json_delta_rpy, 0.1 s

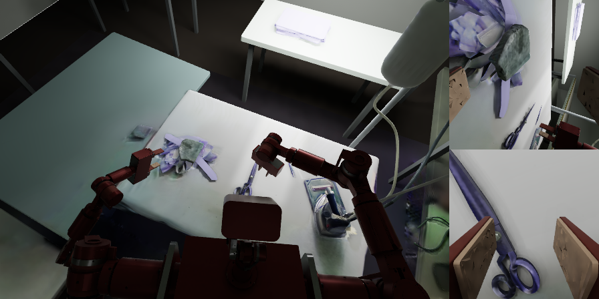R 498 -126 87, 0 -3 -100, -63 -78 2, 38. L 482 362 169, 70 -49 -52, 42 -30 85, 74. Camera -9 51 1142, 50 2 -87, 7 -100 2

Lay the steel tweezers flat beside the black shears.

{"right": {"position": {"x": 4.6, "y": -11.4, "z": 7.6}, "rotation": {"roll": 0.5, "pitch": -0.2, "yaw": -4.2}}}
